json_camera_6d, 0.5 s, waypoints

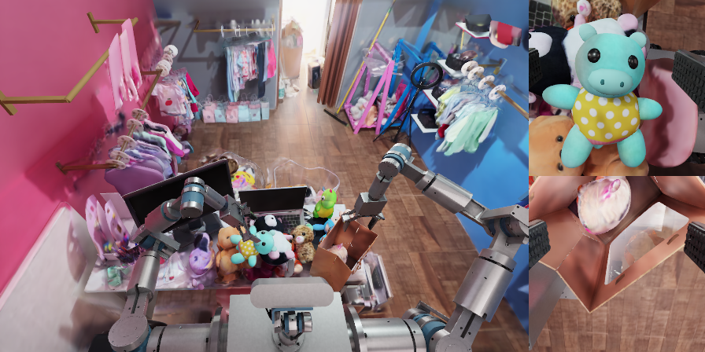R 362 210 1032, -1 66 75, 100 -5 5, 92. L -27 210 1016, 50 51 70, 15 74 -65, 92. Camera 1290, -1 -66 -75
{"right": {"position": [0.362, 0.210, 1.032], "rotation": [-0.077, -0.751, 0.656, 0.997, -0.055, 0.055], "gripper": 0.092}, "left": {"position": [-0.027, 0.210, 1.016], "rotation": [0.852, -0.431, -0.296, 0.148, 0.741, -0.655], "gripper": 0.092}}

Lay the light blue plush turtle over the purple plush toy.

{"right": {"position": [0.362, 0.210, 1.032], "rotation": [-0.076, -0.751, 0.656, 0.997, -0.054, 0.054], "gripper": 0.093}, "left": {"position": [-0.022, 0.255, 1.067], "rotation": [0.867, -0.384, -0.318, 0.090, 0.748, -0.658], "gripper": 0.093}}
